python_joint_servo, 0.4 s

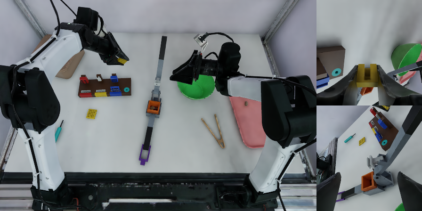R joints 10 117 64 44 -69 32, 415 -69 155, 19 98 -6, 75 -19 -63, 83. L joints -10 128 111 -42 25 -39, 504 136 124, 40 -49 -77, 26 -75 61, 27. Camera 1 4 715, 44 -2 -90, 0 -100 2
right.servo_j([0.169, 2.035, 1.122, 0.774, -1.197, 0.563])
right.gripper.move(0.083)
left.servo_j([-0.167, 2.229, 1.936, -0.739, 0.431, -0.688])
left.gripper.move(0.027)

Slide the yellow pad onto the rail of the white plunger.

right.servo_j([0.193, 1.950, 1.024, 0.693, -1.162, 0.383])
right.gripper.move(0.084)
left.servo_j([-0.189, 2.188, 1.833, -0.513, 0.616, -0.836])
left.gripper.move(0.013)
